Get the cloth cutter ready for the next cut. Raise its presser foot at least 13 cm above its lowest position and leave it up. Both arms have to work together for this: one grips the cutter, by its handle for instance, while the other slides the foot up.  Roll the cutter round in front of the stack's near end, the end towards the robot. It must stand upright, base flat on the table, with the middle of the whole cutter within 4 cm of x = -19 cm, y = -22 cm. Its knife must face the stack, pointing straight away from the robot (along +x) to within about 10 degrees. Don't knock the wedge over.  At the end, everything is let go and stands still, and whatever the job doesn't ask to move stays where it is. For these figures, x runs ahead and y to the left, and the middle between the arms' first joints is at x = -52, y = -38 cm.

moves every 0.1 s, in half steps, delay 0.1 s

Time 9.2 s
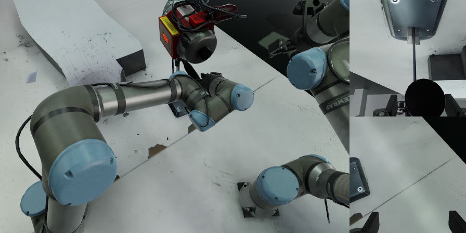C557 R592627393496587549600502505088 L519668406462554575411500454062

L498504506
L498504504
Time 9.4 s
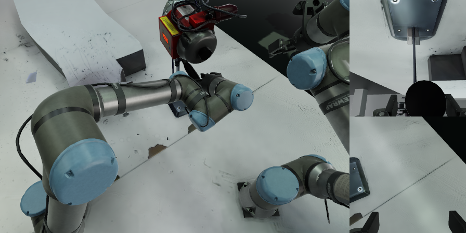C557 R592627393496587549600502505088 L519668406462554575411500454062

L498504504
L498504504
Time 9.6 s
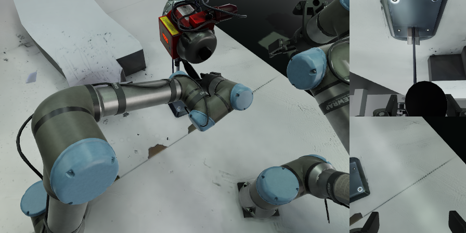C557 R592627393496587549600502505088 L519668407462554575411500454062

L498504502
hold
